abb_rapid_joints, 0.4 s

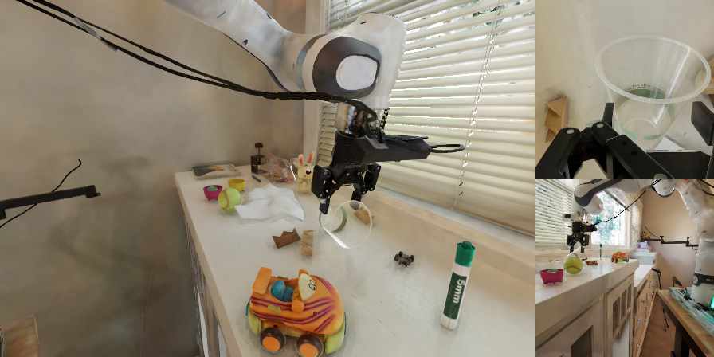R joints -40 26 24 -92 0 117 -85, 647 -191 66, 6 18 -98, -92 39 2, 74. Camera 185 -462 281, 66 70 -28, 73 -69 -1
MoveAbsJ [-39.9,26.4,24.0,-91.7,0.4,116.9,-84.5], vmax, fine, tool0;
g_MoveTo 73.6;

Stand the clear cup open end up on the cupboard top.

MoveAbsJ [-44.3,27.1,26.7,-91.6,7.0,117.5,-90.8], vmax, fine, tool0;
g_MoveTo 73.9;
